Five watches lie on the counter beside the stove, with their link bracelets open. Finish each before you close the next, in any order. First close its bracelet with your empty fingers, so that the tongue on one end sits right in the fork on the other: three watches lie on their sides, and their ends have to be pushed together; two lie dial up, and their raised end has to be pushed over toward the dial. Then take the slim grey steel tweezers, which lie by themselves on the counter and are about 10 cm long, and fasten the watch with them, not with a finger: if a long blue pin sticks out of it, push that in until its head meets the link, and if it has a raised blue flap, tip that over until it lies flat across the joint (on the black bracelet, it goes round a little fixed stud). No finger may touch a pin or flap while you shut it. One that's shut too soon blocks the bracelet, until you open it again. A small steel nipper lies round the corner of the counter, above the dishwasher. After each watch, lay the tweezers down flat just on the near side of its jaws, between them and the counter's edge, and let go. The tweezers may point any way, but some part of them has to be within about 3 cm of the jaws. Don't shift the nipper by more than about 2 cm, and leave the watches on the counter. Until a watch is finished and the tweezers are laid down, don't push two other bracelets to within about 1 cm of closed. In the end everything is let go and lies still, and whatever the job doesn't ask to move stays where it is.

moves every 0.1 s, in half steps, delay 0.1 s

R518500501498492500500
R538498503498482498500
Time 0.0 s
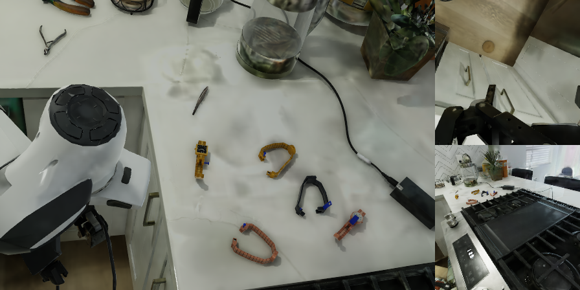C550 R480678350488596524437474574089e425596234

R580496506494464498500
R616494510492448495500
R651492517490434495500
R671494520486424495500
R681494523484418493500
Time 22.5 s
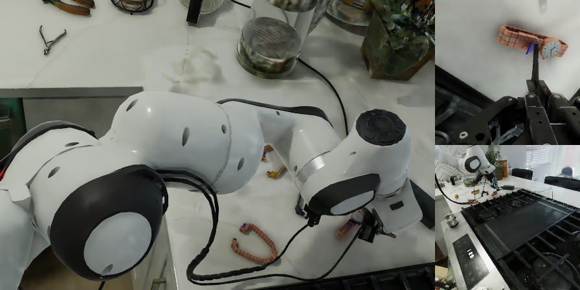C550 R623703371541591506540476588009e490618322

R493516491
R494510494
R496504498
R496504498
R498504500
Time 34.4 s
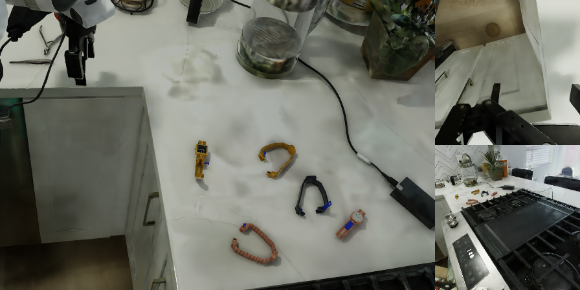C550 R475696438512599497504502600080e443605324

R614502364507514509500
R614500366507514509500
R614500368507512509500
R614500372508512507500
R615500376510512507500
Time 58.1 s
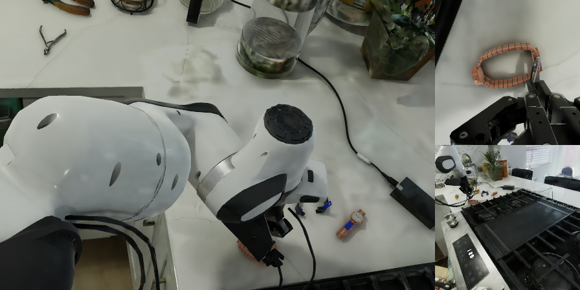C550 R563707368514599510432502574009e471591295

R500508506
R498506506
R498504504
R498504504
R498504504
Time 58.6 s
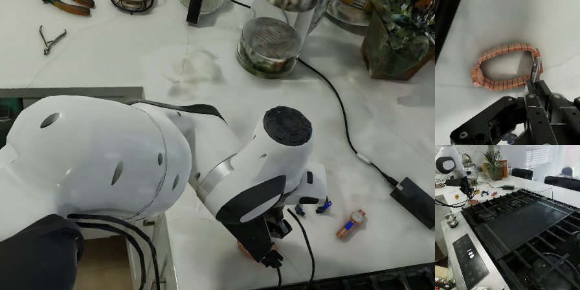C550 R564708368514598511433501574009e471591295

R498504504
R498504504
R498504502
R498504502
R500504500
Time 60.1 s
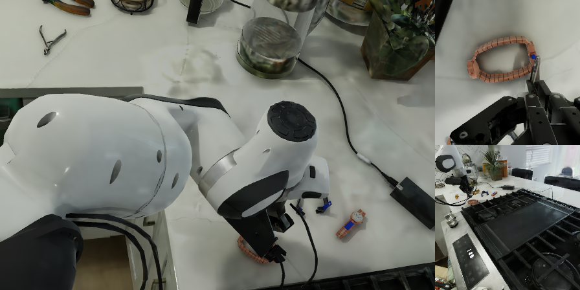C550 R563705370513598513432500573009e471591295

R370422575494520506491
R351446586494524506491
R351462586492526503491
R358468580490526501491
R366468579490526501491
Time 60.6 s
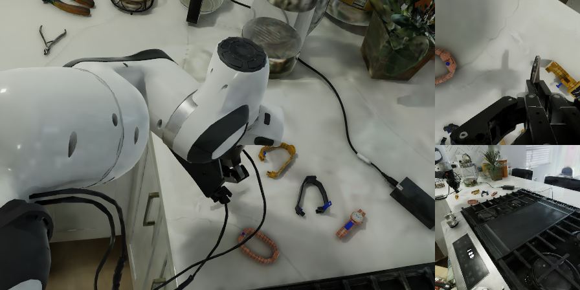C550 R542696387509599512438497578009e465589293

R372466579490528501491
R378468583490528501491
R381472588490528499491
R383474592490528499491
R383476594490528499491
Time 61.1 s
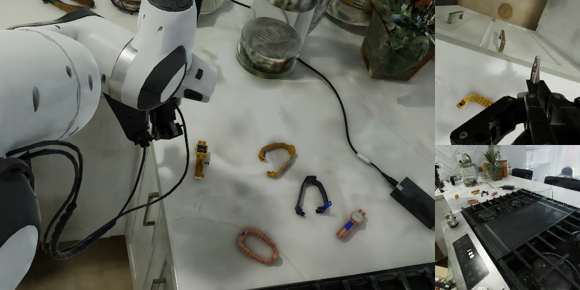C550 R510695408505600508449496586009e460590299

R385476596490528497491
R385474598490528497491
R385474600490528497491
R384474604490528497491
R386480606492530497491
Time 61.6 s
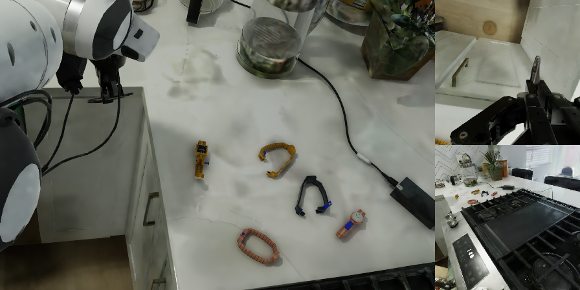C550 R482696426502600505461496592009e456595310

R384488608492530499491
R386500606492530499491
R386510606492528499491
R399518599494526500491
R411520590494524498491
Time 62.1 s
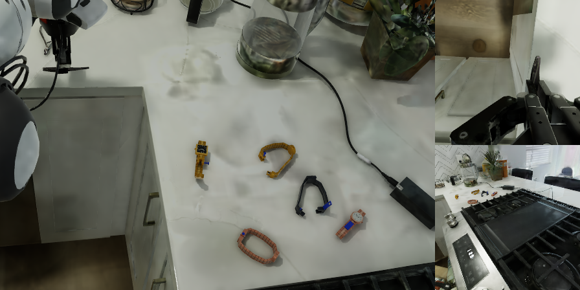C550 R457700445499600502473498596009e451606325

R437512572496520498491
R454502557496518498491
R479486537496514496491
R495472520496512496491
R503464508498510494491
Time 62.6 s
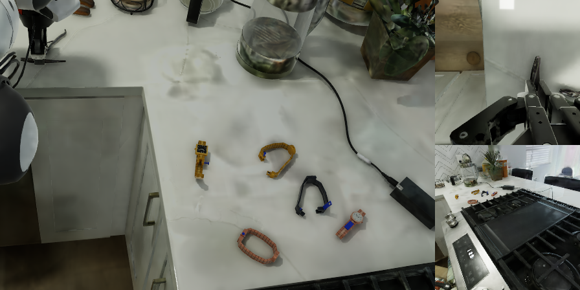C550 R444708456498600501479499598009e448619336

R506460500498510494491
R506460496496508494491
R506462494496508494491
R508468495496506494491
R508480497498504494491
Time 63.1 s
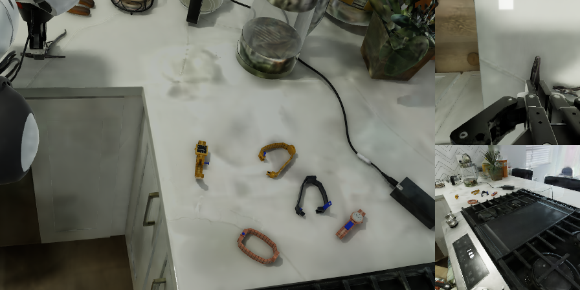C550 R444706457498600501482499598009e447621338

R506492494
R506500494
R506502494
R506502496
R504502496
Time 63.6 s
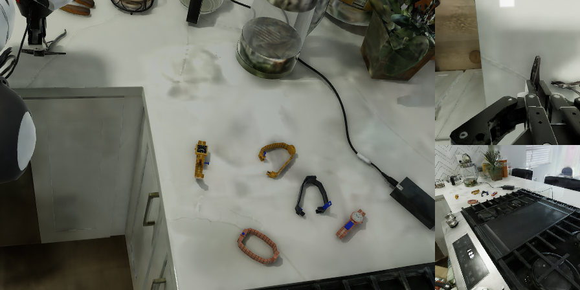C550 R444703457500600500484500599009e447621338

R502502496
hold
hold
hold
hold
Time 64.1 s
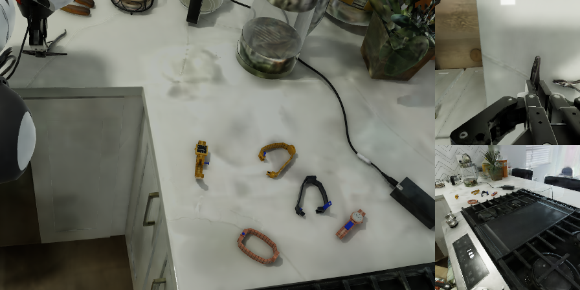C550 R445704457501600500484500599009e446621337

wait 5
R485510509
R472522520
R472536524
R476550526
R486550527
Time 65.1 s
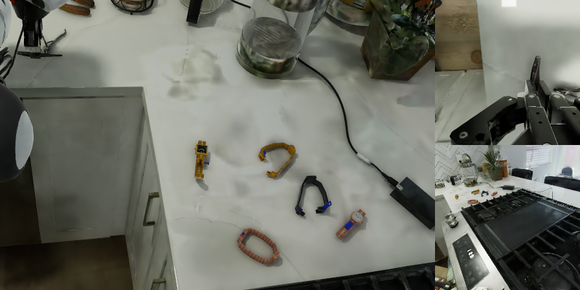C550 R442705456500600499483501599009e446621338

R496544528
R500536528
R502528526
R500520526
R500516524
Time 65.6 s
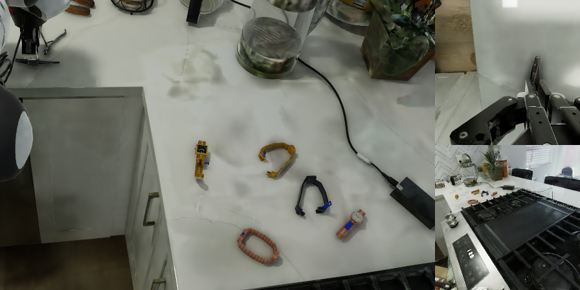C550 R441711457500600498483502599009e445624339

R500514524
R500512524
R500512524
R500512524
R500512522504502500514
R501508518502502500514
R501504512502500500514
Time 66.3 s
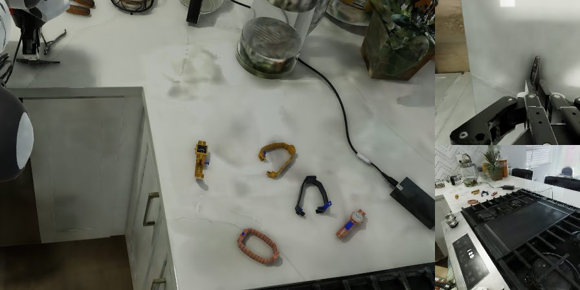C550 R441712459500600500484500599013e445625340

R502500506500500500505
hold
R504498496
R504498494
R503498492
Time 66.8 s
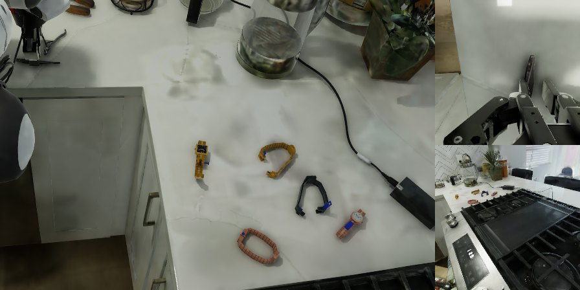C550 R441713461500600501484499599023e445627341

R503498492
R501498492
R501498492
R501498492
R498498494
R500498494
R500498496
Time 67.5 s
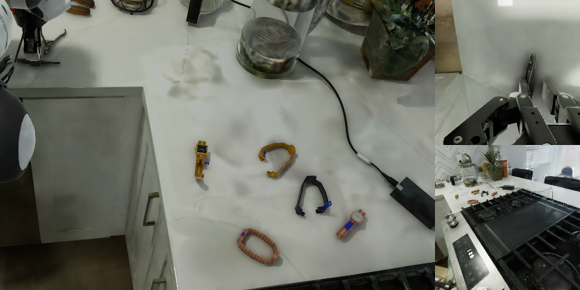C550 R441713460500600500484500599023e445627341

hold
hold
hold
R502472496
R506448496
R547428481502496502540
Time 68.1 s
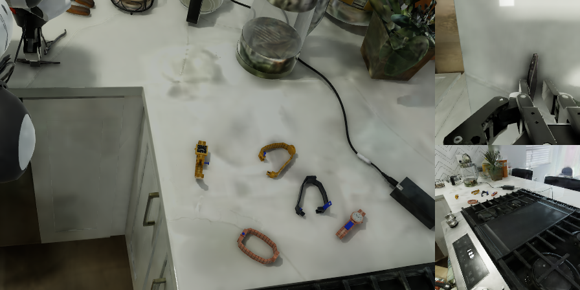C550 R441713460501600499484501599023e445627341

R587416466502494502540
R632436445502490502540
R660462427500488502540
R671488414498488502540
R669502414500486502536
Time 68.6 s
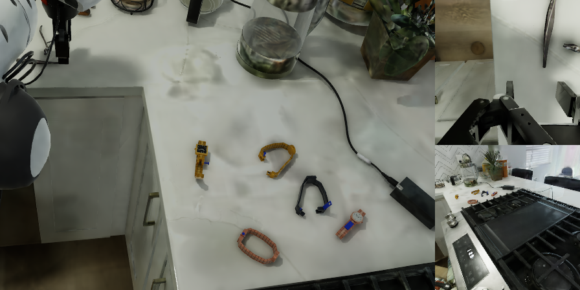C550 R461700455501600499482501598057e452619336

R664506418504486502527
R660506421506486502518
R658502423506486502509
R656500427508486503500
R656498429508486503500
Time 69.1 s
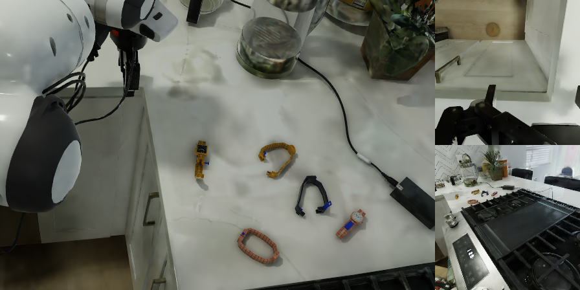C550 R492701441501600496476504597089e462611329

R655498433508486505500
R657500435510488505500
R657500439510488505500
R659502441510488505500
R658502445510486505500
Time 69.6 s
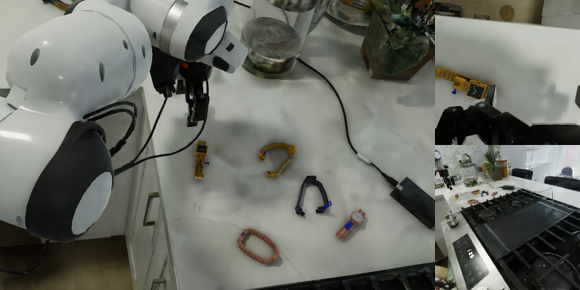C550 R528700425501600496469504595089e473609323

R660506451510486503500
R663510458510486503500
R653516469508488503500
R640520476508490503500
R609520488506490502500
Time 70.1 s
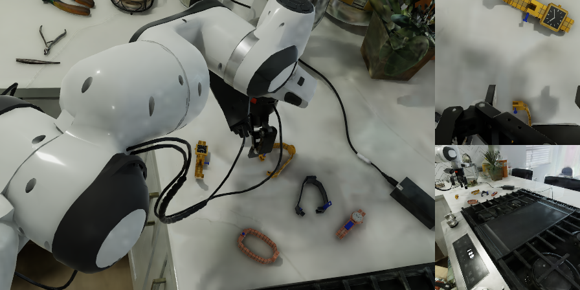C550 R559700411501600497464503593089e483611320

R584518498506492502500
R547512511506492502500
R523508520506494502500
R508504523506494504500
R502502522506496504500
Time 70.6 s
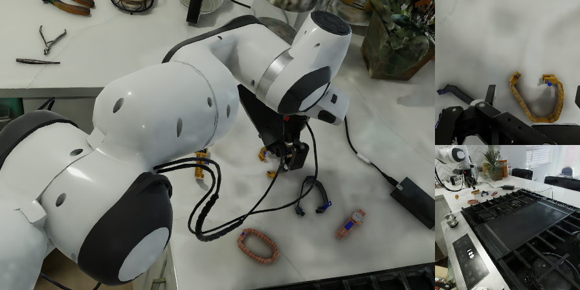C550 R572703407501600498461503592089e490617321

R503502520506496502500
R503504518506496502500
R505504512
R505504508
R506502504
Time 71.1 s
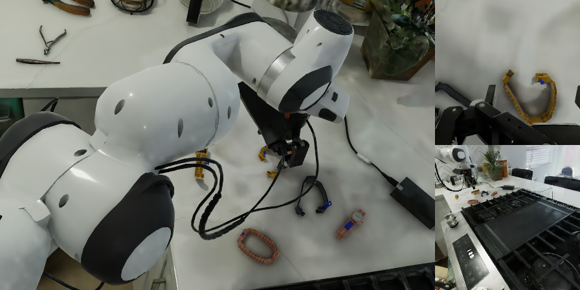C550 R571703409500600500460500591089e490618322

hold
hold
hold
hold
hold
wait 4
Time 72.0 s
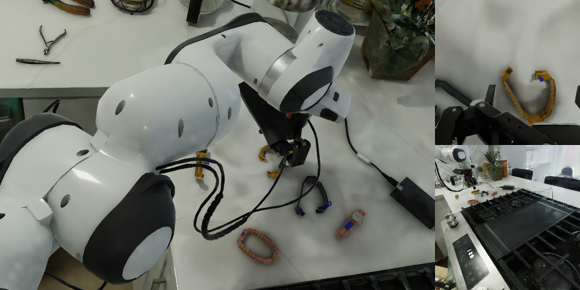C550 R572703410500600500459500591089e491619322

R498520496
R496538496
R496546498
R498546500
R502538504
R502528504
R502522504
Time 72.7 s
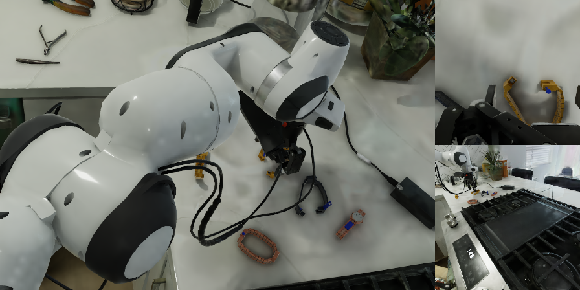C550 R571709409499600499459501591089e491620323

R502520504
R502520504
R502522504
R502518506
R502514506
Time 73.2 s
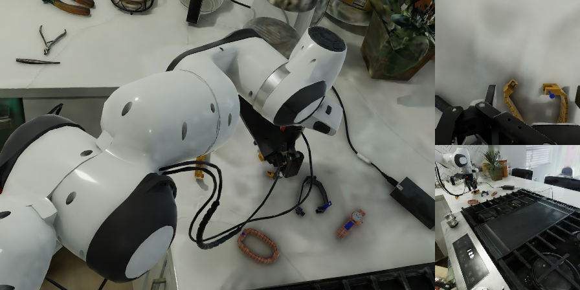C550 R571712409499600499459501591089e491621323

R501510508
R499508512
R499506514502500498488
R497506516502500498488
R497504516502500498478
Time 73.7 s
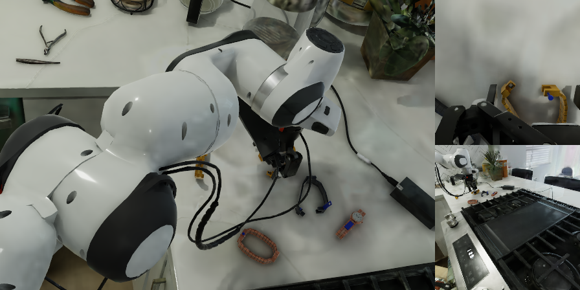C550 R571713410499600499459501591082e491621324

R499502516502502498488
R499500518502502498477
R501498518502502498487
R503498516502502498476
R505500514502504498485
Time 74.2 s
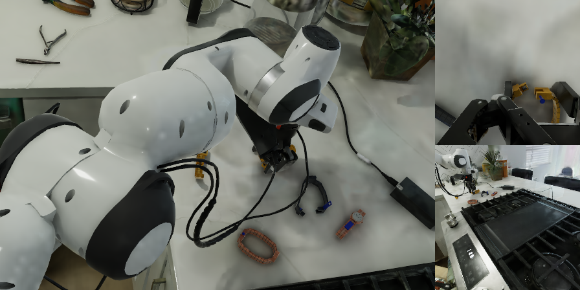C550 R570713411499600499458501591056e491621324

R505500512502504498488
R505502510502504498495
R505502510
R505502510
R503502508
